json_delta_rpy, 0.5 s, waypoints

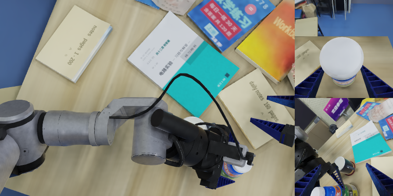R 402 -217 231, 12 90 -41, 74 -36 -58, 103. L 278 -211 131, 2 -79 -61, -100 -3 0, 80. Camera 179 -21 1010, 21 7 -98, 30 -95 0

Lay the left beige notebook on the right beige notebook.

{"right": {"position": {"x": 0.0, "y": -0.1, "z": 0.0}, "rotation": {"roll": 0.0, "pitch": -0.1, "yaw": 0.2}, "grip": 1.00}, "left": {"position": {"x": 7.7, "y": 87.0, "z": 55.7}, "rotation": {"roll": 0.2, "pitch": 0.0, "yaw": 0.4}, "grip": 0.96}}
